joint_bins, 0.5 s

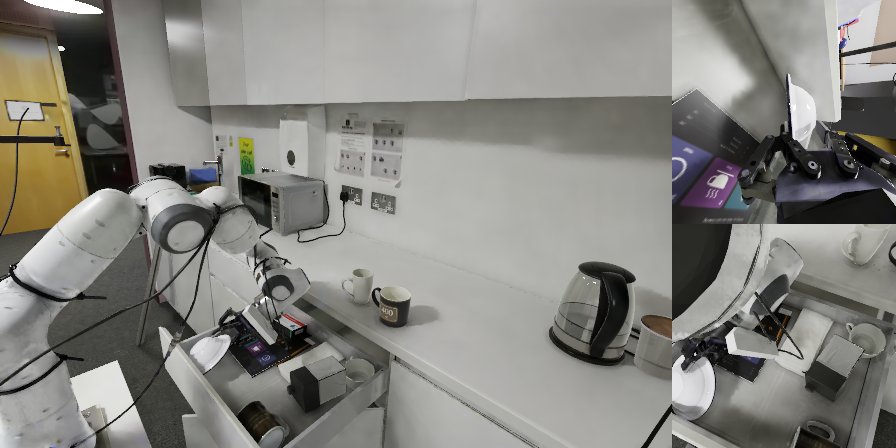R joints -17 46 21 -104 11 98 -57, 418 120 -106, -74 36 -57, -44 38 81, 51. Camera 83 -775 578, 65 70 -30, 74 -67 2

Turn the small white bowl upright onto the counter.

136 128 136 133 98 115 86 123
